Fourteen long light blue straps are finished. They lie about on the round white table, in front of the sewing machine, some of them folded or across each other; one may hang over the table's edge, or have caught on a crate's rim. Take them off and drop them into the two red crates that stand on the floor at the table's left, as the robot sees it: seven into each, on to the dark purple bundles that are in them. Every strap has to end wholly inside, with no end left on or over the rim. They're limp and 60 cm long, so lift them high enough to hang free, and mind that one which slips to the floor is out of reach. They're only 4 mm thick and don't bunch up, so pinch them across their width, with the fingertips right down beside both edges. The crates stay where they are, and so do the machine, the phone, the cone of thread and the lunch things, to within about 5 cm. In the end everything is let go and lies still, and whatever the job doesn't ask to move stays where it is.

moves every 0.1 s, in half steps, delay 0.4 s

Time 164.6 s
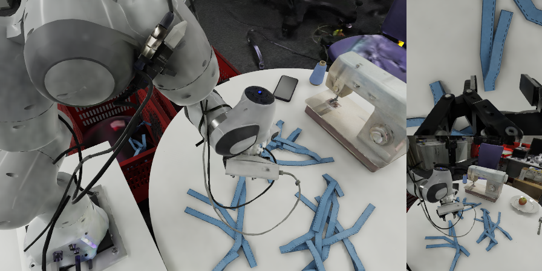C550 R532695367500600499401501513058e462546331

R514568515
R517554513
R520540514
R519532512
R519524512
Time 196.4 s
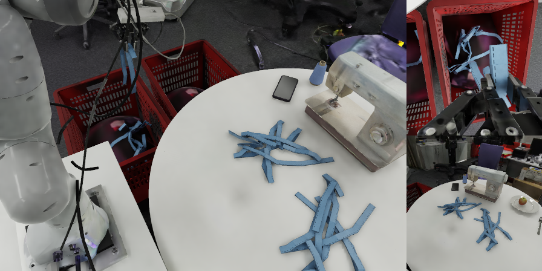C550 R432645466479598494414479453020e436541357

R391650567499502510490
R401644556500502507490
R411634550500502507490
R430612543
R444592540500504504490
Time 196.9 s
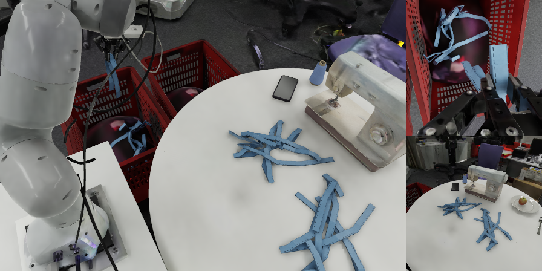C550 R408667479472596492417471452020e443555376

R465568535
R477552532
R488538528502504496530
R494530522502504496530
R498522517502504496530
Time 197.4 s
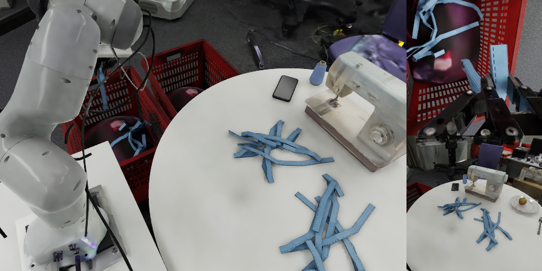C550 R391687483466594490420466451020e442569389

R502520515502504496523
R504520514502504496514
R503520512502504496505
R503520512502504496500
R502518511
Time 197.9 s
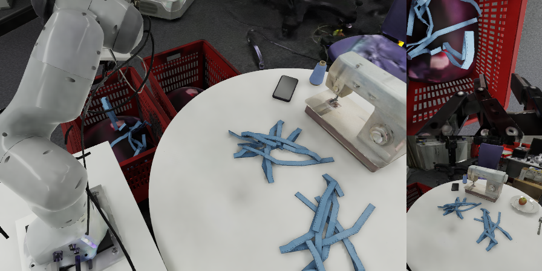C550 R389691485465593490420465451041e442573392

R500514507
R499506505
hold
hold
hold
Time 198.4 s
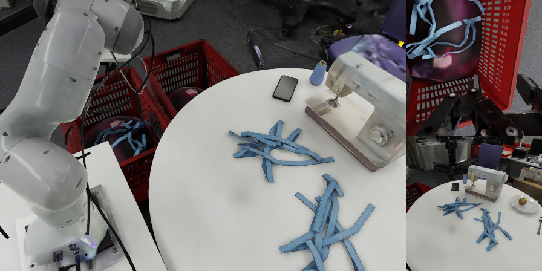C550 R389693487466594491419466452050e442574392

hold
R502498496
R502498496
R502500496
R502500496
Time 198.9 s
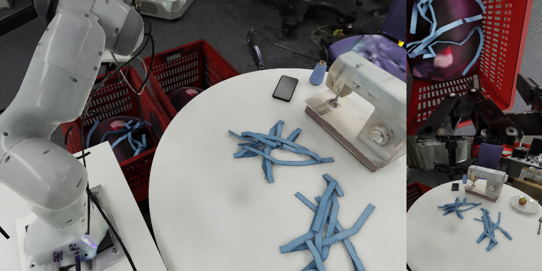C550 R389694488466594492419467453050e441575393

R502498496
R500498496
R500498496
R500498496
R500498496
R500498496
R500498496
R500498496
R500498496
R520496483499502498500
R540494474498506497500
R578488452498512497500
R608482434500518496500
R636478415500522496500
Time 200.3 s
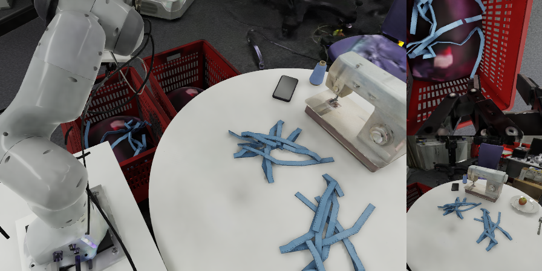C550 R389694487466594492419467453050e442574393

R649474398499526494500
R653470389499526494500
R652468387500524496500
R649468387501524495500
R648468389501522495500
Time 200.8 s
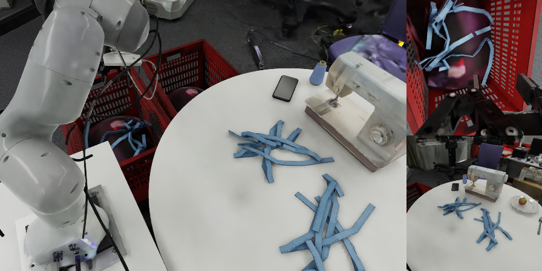C550 R406693479470595492414469460050e447568386

R647468390501522495500
R645468396501522495500
R644470399503522494500
R644470401503522494500
R644472401503522494500
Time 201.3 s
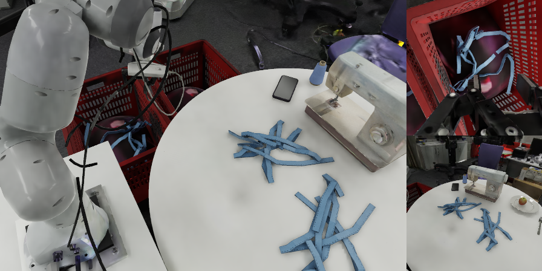C550 R437689459473596495407472476050e452555369

R643472404503522494500
R642472407503522494500
R643472408503522494500
R642472409501522495500
R642472409501520495500
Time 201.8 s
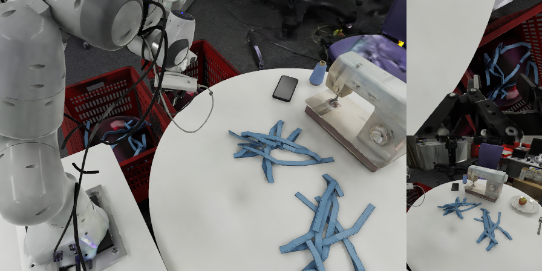C550 R468685439477597497403477493050e452546356

R640474411501520497500
R642474414501520497500
R647478418501520497500
R651482418501520497500
R654488419501518497500
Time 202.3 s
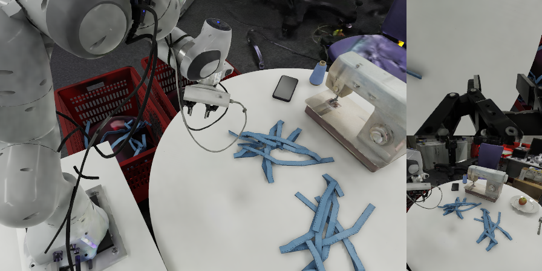C550 R498681419484599500402484509050e452543347

R657496419499518498500
R660508422499518498500
R664518424499518498500
R666526423499518498500
R669534424499518498500
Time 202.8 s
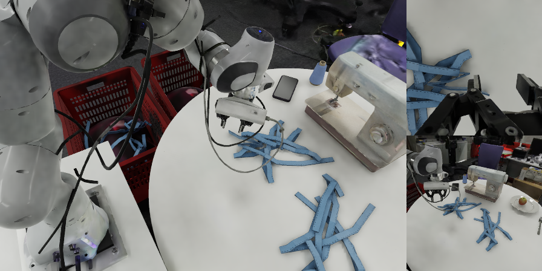C550 R526676400489599501404489526050e455543341

R670540423499518498500
R672546422500518500500
R672556422500518500500
R672564422499518498500
R661572431499516498500
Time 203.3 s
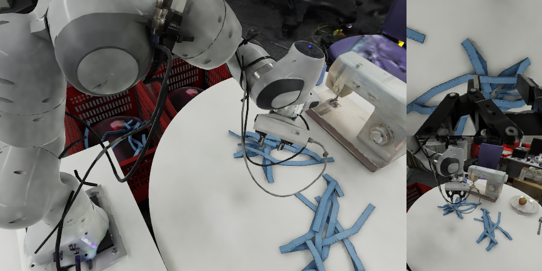C550 R555675381495600501409495541050e466550337

R649576438499516498500
R623574453500512500500
R602570465502510499500
R576558479503508501500
R556548488
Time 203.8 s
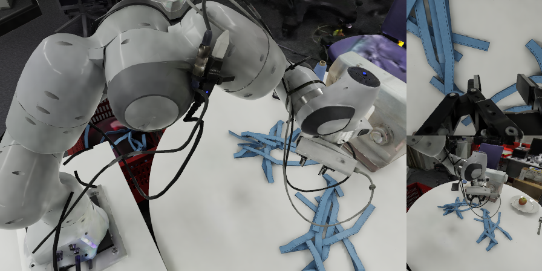C550 R584681363499600500416500554050e480563335

R536536498
R522530501
R512526505
R508524505
R505524504
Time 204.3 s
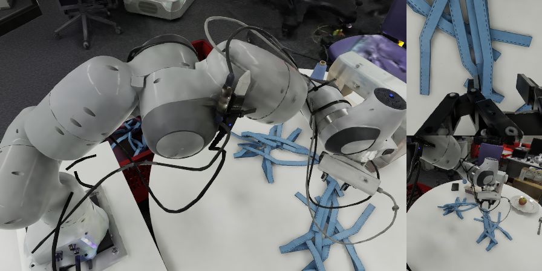C550 R598688356501600499420502559050e489577334

R505526504
R503524505
R503518505
R503508505
hold
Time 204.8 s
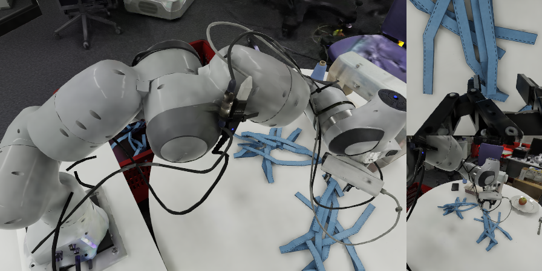C550 R600689356501600499420501560050e490580334

R500494500
R499494498
R497496499
R496498500
R496500500
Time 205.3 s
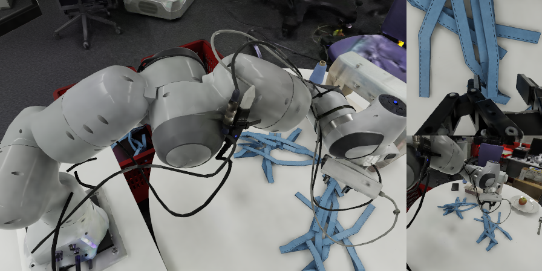C550 R601692357500600500420500560050e491583334

R496500500
R495500499
R495500499
R495500499
R495500499
R495498499
R497498499
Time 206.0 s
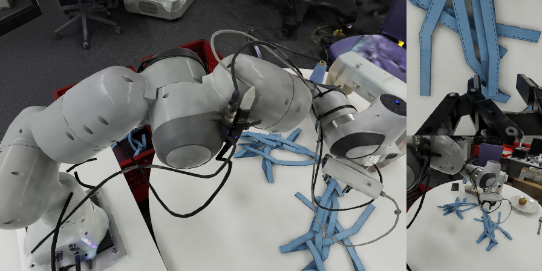C550 R601691357500600500420500560050e491583334

R497496499
R499496498
R499496498
R502512499500498500500
R504530500500496500500
R507558500500494500500
R512584500
R516590500
R518586499
R523566500
R524548502
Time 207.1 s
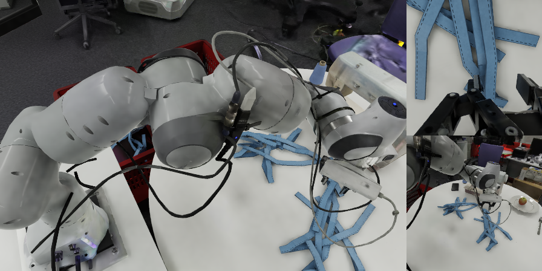C550 R599694357498600500419498558050e492584334

R527532503499498494500
R527524503499498494500
R526520501
R526518501
R524516502
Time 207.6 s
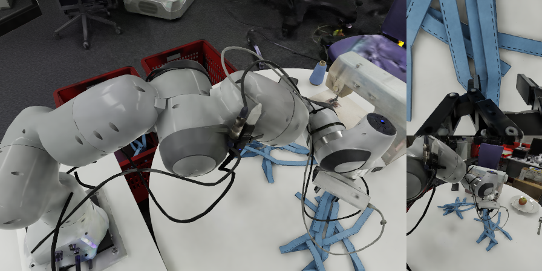C550 R598706356497600501418497557050e494589334

R524516502
R524516502
R524516502
R522514501
R517510502
R513504502
R507498500
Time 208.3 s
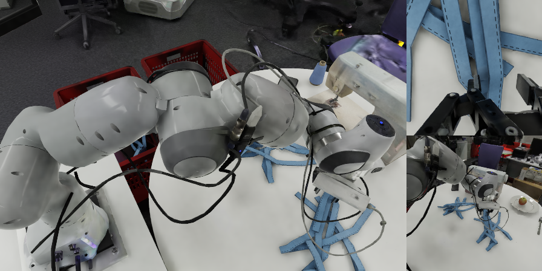C550 R598707356498600501418498557050e494590334

R504496500
R499496498
R496498498
R494500497
R494500497
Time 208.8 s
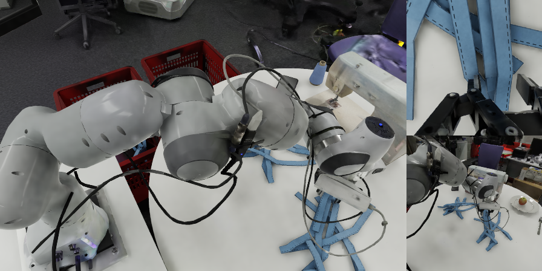C550 R601709357500600501418500557050e495594335

R495500499
R495500499
R495500499
R495500499
R495500499
R495500499
R496498500
R497498499
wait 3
R497496499
R497496499500502500460
R497496499500502500460
R497496499500500500460
R497496499500500500461
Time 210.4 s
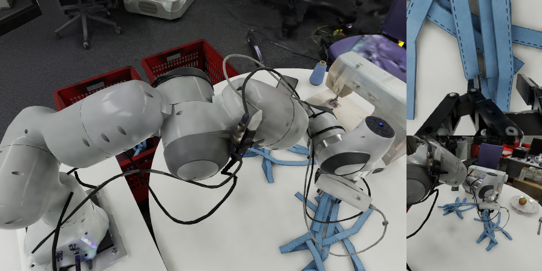C550 R601709357500600500417500556050e495594335

R498496501500500500471
R498496501500500500479
R500498500500500500480
R500498500500500500480
hold
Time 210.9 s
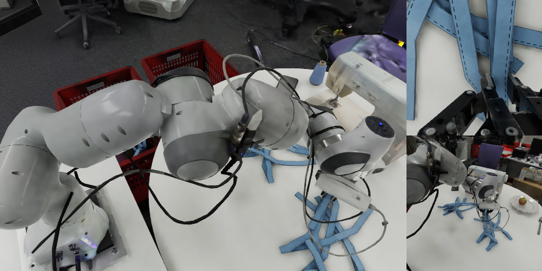C550 R601709356500600500418500557020e495594335

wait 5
R500488500
R500476500
R499452498
R496432498
R489400493
R481376488
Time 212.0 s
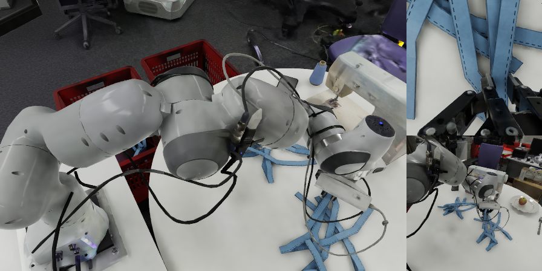C550 R601708357500600500418500557020e494592335

R463350477
R449332469
R436322463
R428320461
R419322469506498503490
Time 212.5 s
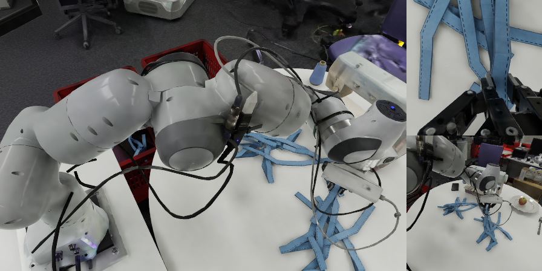C550 R602693355501600499418501557020e491583334

R412326477506496503490
R399334494508494502490
R389340509508494502490
R374352530507494500490
R363364544507494500490
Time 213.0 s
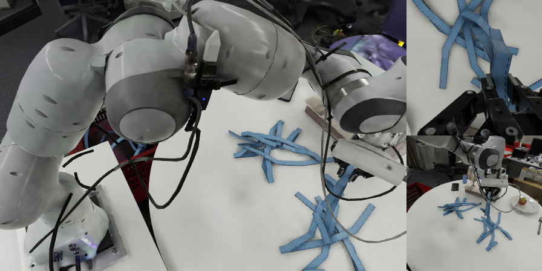C550 R593659347500600497419502559020e478561331

R351380562507494500490
R346394574506496499490
R342410586506498499490
R341420596506500499490
R350434593506500499490
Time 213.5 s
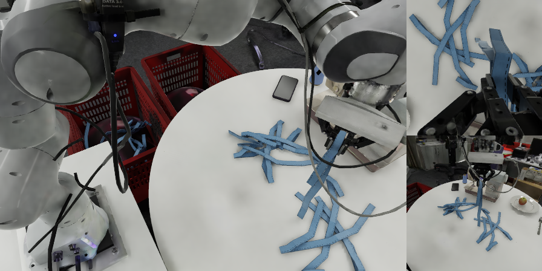C550 R573629348499600497418501558020e457543330

R365440586505500497490
R392452573507500496490
R415460561507500496490
R444470547508500498490
R466478536509498499490
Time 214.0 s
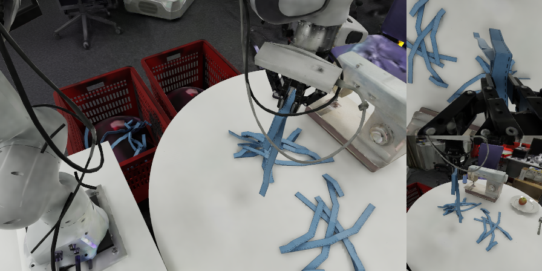C550 R544613362498600497418500557020e432533331

R487484529509498499490
R499488526509498499490
R505490525507498500490
R508488525507498500490
R509488527509498499490
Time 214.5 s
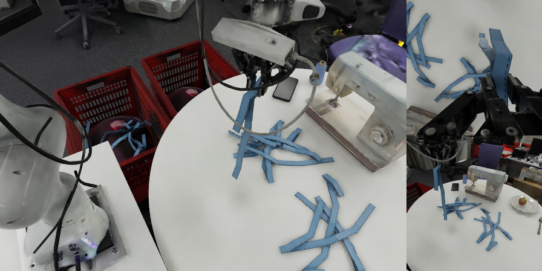C550 R529607369500600497418502557020e417532331

R509486527509498499490
R510486524506498499490
R513488518
R512492512
R509498507
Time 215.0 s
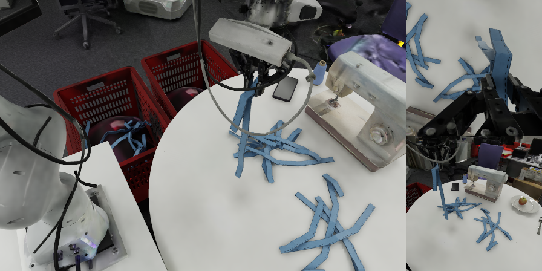C550 R528607370499600498418501558020e416532330

R508502502
R505506501
R505506501
R504504500
hold
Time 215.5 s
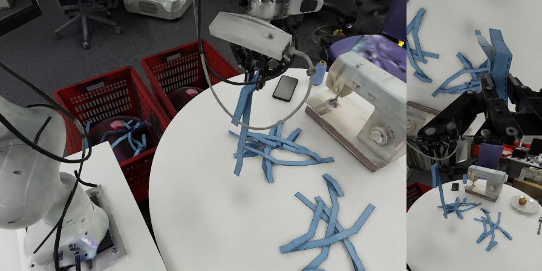C550 R529605372500600500418500557020e416532331

hold
hold
hold
hold
hold
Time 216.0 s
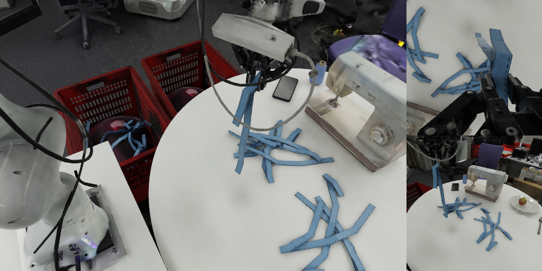C550 R530606373499600500418500557020e418532331

hold
hold
hold
hold
hold
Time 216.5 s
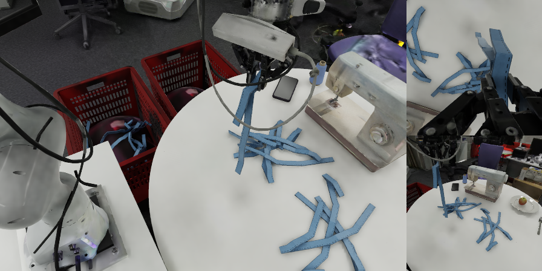C550 R530606373500600500418500557020e418532331

R483500515
R468500533501498502490
R436500565500496504490
R408498592500494504490
R381498614500494507490
R363500625498496508490
R357500628498496508490
R356502627498496508490
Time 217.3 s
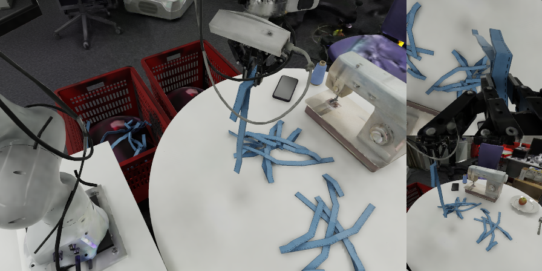C550 R527606379499600501416499554020e417532331

R360502624496496509490
R362504623497498511490
R364502624497498511490
R369498628497496511490
R372496633497496511490
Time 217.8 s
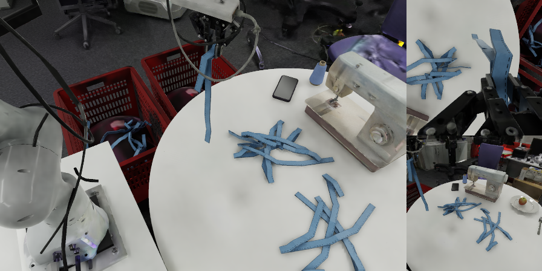C550 R503606405494600500412495547020e412532333

R375498639498496513490
R376504640497496515490
R376508640497496515490
R375522639496496516490
R377532638496496516490
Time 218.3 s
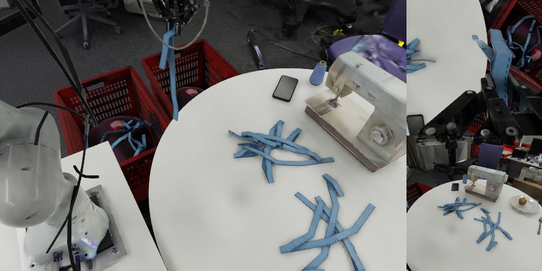C550 R477606430491600499409492542020e411532336

R381554633496494514490
R384570631497494511490
R388592622497494511490
R389608614495496512490
R393626602496496514490
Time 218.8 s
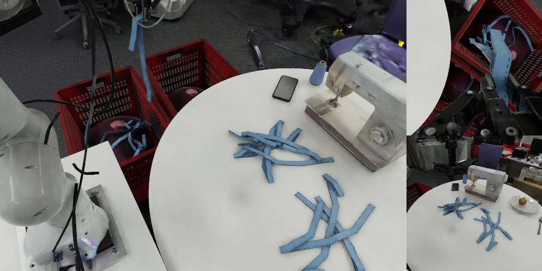C550 R451609455484599498408486536020e421534344

R396638591498496513490
R404650577497494511490
R410658564496494509490
R416666554498494508490
R422670548498496508490
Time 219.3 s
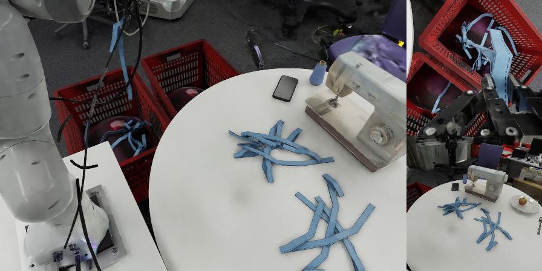C550 R429627474478597496407480529020e435541358

R423674543498496508490
R423674539497494506490
R429662537499494505490
R434648537498496504490
R448620533499498503490
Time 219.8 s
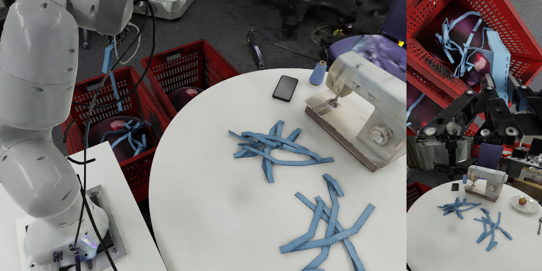C550 R412657484471596494406473523020e443554375

R458598532498498501490
R473568525
R481548523
R490530518501500497530
R495520515501500497530
